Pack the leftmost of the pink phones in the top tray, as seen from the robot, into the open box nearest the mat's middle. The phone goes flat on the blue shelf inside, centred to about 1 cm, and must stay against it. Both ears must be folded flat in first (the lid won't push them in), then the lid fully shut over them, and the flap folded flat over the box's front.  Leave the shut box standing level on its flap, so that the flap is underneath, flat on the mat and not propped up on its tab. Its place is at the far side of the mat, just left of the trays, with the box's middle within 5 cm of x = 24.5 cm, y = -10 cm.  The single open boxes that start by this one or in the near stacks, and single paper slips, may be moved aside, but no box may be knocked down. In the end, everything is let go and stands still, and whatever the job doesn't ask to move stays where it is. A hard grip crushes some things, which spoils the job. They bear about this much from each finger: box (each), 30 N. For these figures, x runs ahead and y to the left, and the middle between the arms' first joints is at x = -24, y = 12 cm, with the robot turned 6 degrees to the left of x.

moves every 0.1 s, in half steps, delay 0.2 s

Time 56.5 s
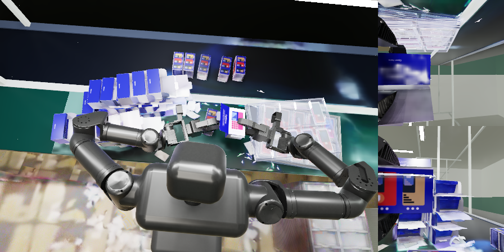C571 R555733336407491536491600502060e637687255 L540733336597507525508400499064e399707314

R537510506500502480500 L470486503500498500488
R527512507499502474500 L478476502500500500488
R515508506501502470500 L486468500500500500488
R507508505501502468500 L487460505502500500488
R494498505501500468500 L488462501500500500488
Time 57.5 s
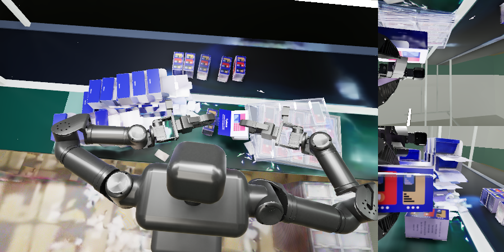C571 R560739337413535536536593498059e636694243 L531723337596508526509400499028e390700307

R484482502 L538538496498500500488
R490482503 L540552496498500502490
R496484504 L540554494498500502492
R498482504 L536552496498500500494e538542518
R500482502 L534546496498500500495e536540514
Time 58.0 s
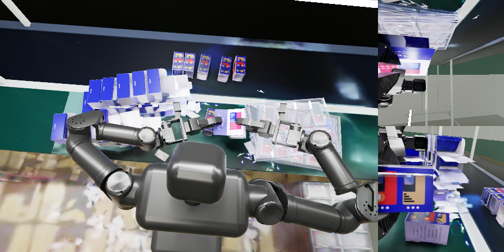C571 R556735337415539536541591498059e636694243 L540729337596508526508400499009e398705314

R500482502 L532542499
R502486502 L528526499
R502492502 L522520498
R500492500 L513512495
R494490499 L509510493
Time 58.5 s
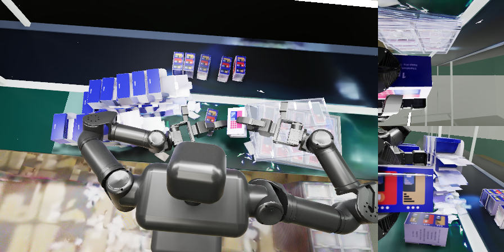C571 R557733337416540537542591498059e636694243 L548737337596507526508400499000e406712317

R492490497 L487510493
R492490497 L467512494
R496494498 L457514497
L460510502
L478508500
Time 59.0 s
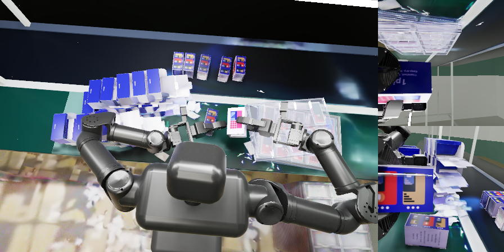C571 R556732337415539536541591498059e636694242 L545739336596508525508400499000e404712316

L492504499
L498504498
L498504498
L498504498
L498504500
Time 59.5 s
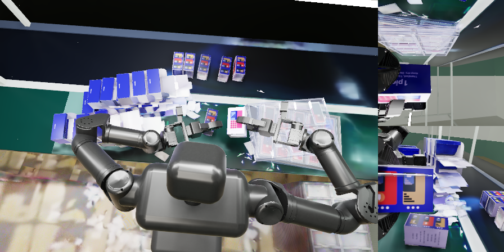C571 R556732337415539536541591498059e636694243 L541739336596508525508400499000e400711314

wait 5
R501508508499500492500 L492500499
R503516514500498484500 L482498498
R509534531498496466500 L479490494497500508509
R515550547499494452500 L481482492496500517509
R516554555498492446500 L489470489496500521518
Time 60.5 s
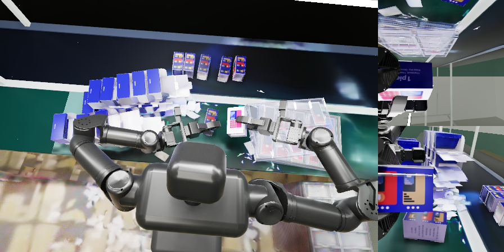C571 R557735339419547535550587498059e637690247 L539740336596510526510401500000e398709313

R518560556498492442500 L493464491497500525514
R518564556496492440500 L497460490495500527521
R518566552496490442500 L497460492497500525515
R515566549496492446500 L501462492498500520520
R517570546496492446500 L501468492498500518514
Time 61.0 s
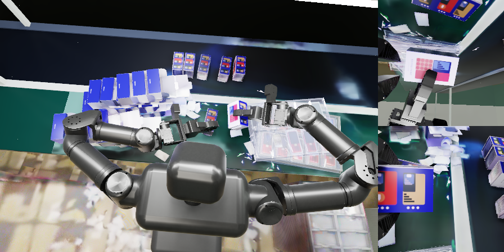C571 R562750354450582530586552501059e633674270 L535736334591534525533406507023e396701313

R512574537495494452500 L501474494499502512509
R509576531496494460500 L502480496501502506500
R510578521496496466500 L502488498e502510500
R510578517497496470500 L504490498e502516498
R505564510498496480500 L504496498
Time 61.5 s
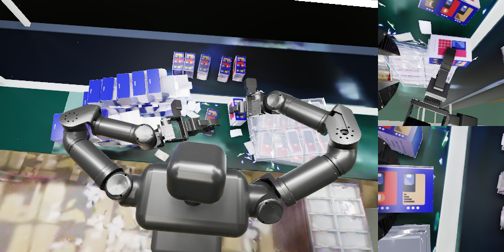C571 R565767364487596526599512505059e620664295 L534732333586546524545411509040e397696316

R504550504499498488500 L502496500
R504534502 L502496500
R502526498 L502496500
R502516500
R500512500
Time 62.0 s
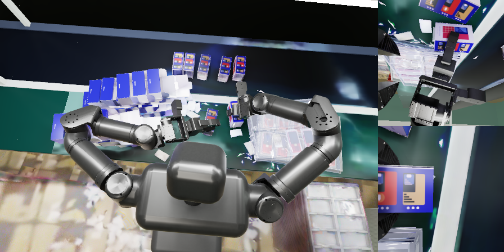C571 R567779366499597524600499507059e613667304 L535731332586545524544411509040e397698316

R500508500
R500506500 Le500510496
R500506498 Le500510496
R500506498
R500506498
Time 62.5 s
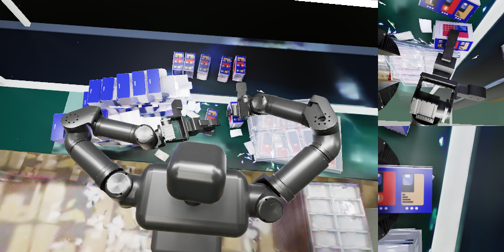C571 R567781367499597524600499507059e612668305 L535731332586545524544411509040e398699315

R500506498
R500506498
R500506498
R500506498
R500506498
R500504498500500500514
hold
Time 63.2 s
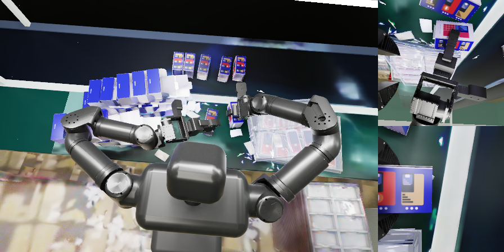C571 R567781367499597524600499507059e612668305 L535731332586545524544411509040e398700315

R498486496496500498500
R495468494494500499496
R490438501491502495490
R484422502487502491491
R465438510489500487469
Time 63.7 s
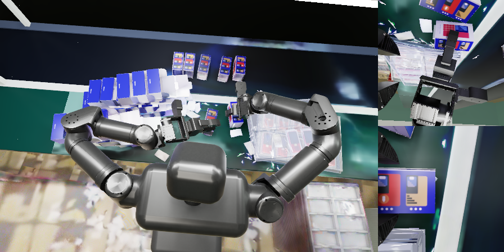C571 R566777365501598520600498506068e610666306 L535731332586545524544411509040e397700315

R455466511490502485473
R448492504488500483460
R450504505490500481467
R470528503494500483475e454534535
R490546503498502484487e477550527
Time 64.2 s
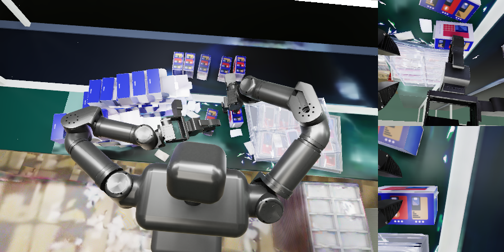C571 R557768365514599509599486505027e597660313 L535731332586545524544411509040e397700315

R506564497498502486494
R506566499498500486500
R518552500499502488495
R524536499501502490500e508540503
R530518501501500492500e524532495
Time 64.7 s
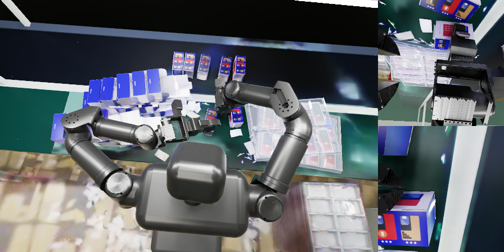C571 R555780366527596507596473505002e589669320 L535731332586545524544411509040e397700315

R530512497
R526500499
R522494500
R508462497500502504500
R493430495501500512500
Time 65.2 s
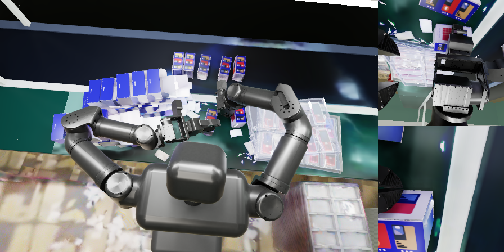C571 R560783366530595508595469505000e593673319 L535731332586545524544411509040e397700315

R507406489510498519534e585462445
R526400481517496524534e614466417
R540408476519498524540
R536414476518496522540
R526440481514496515537
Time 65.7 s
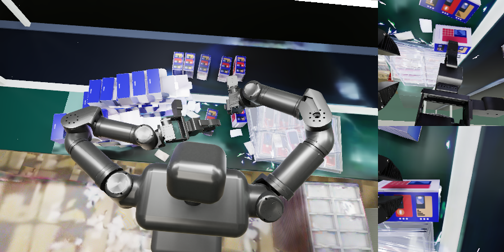C571 R564765363517597514598482504028e608667308 L535731332586545524544411509040e397700315

R515460488509498509525
R503482494505498506512
R502492500
hold
hold
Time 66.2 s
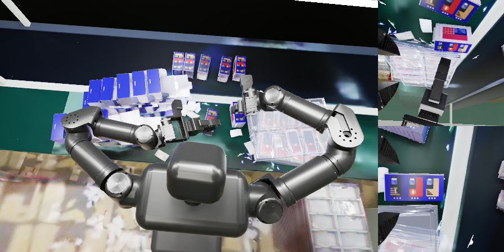C571 R569755360507597523600492505070e620664295 L535731332586545524544411509040e397700315

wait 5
R494504503498502498495
R488510505496502496495
R475524511493502493475
R467534514491502491477
R460542516487502491461
R460544518487504489472
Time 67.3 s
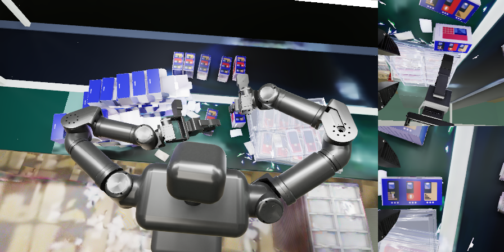C571 R566757361510597520599489504057e616664299 L535731332586545524544411509040e397700315

R466546518489504489466
R471550513491502489478
R487560509492502485486
R498570504494502483500
R508574501494504483500e467558528
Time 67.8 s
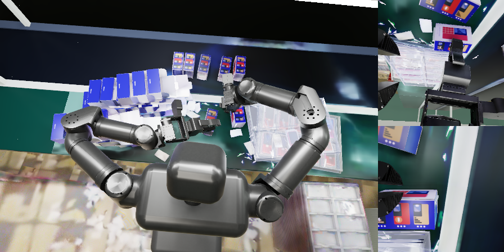C571 R557768365520597511598480504008e601668313 L535731332586545524544411509040e397700315

R512576499496502482500e470562523
R510562499497502486496
R512544499497502486500
R520524502498502486500
R520514500500500486500
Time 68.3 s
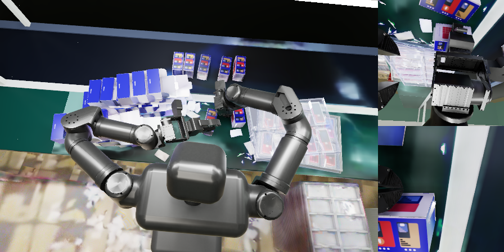C571 R559783366533594507594466504000e592678320 L535731332586545524544411509040e397700315

R518508500501502490500
R516508498499502492500e500514500
R514506498499502494500
R506506497
R504504500
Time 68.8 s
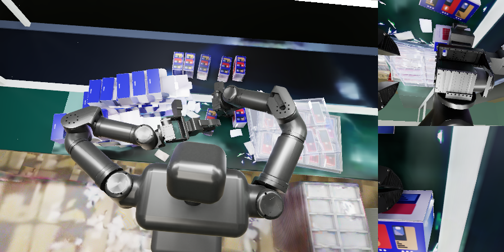C571 R562785366541591507591458503000e590680321 L535731332586545524544411509040e397700315

R504504500
R504504498
R504502498
R504502500
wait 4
R496490498500500504500
R488478497501498508500
R482446498502498516500
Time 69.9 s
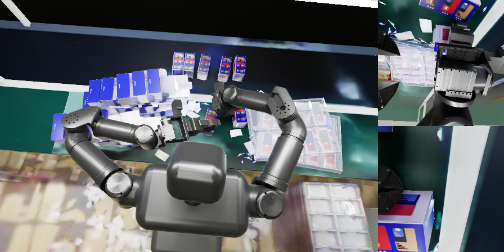C571 R563786366542591507591458502000e591680320 L535731332586545524544411509040e397700315

R478418498504498522500
R499400494511496527530
R514398484515494531530
R530404479517496530540
R530412479517494530540
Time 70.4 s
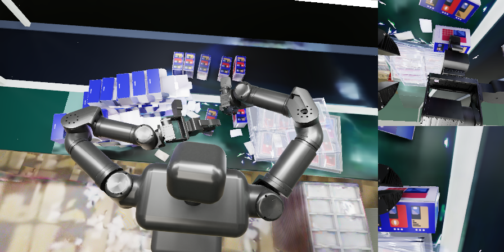C571 R563770364526596512596473503013e603673313 L535731332586545524544411509040e397700315

R522436483514496521539
R511456493509498513527
R498478496505496508514
R496488502504498502505
R492492501
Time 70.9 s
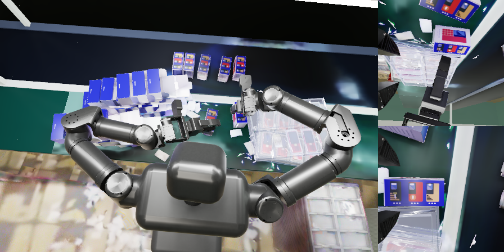C571 R569755360508597522600491503068e621668295 L535731332586545524544411509040e397700315

R494492503
R494494503
R494494503
R496496500
R496496500
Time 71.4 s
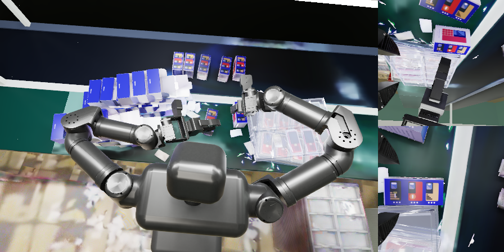C571 R569755360508597523600491503070e621668294 L535731332586545524544411509040e397700315

hold
hold
hold
hold
hold
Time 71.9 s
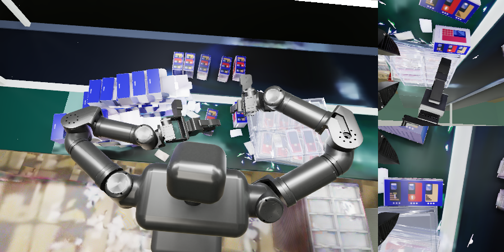C571 R569754360508597523600491504070e621668294 L535731332586545524544411509040e397700315

hold
hold
hold
hold
hold
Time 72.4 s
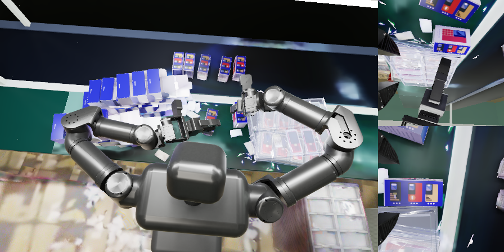C571 R569754360508597523600491504070e621668294 L535731332586545524544411509040e397700315

hold
hold
hold
hold
hold
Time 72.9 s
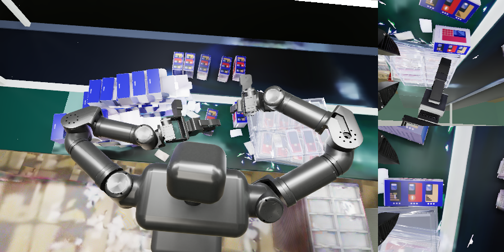C571 R569754360508597523600491504070e621668294 L535731332586545524544411509040e397700315

done
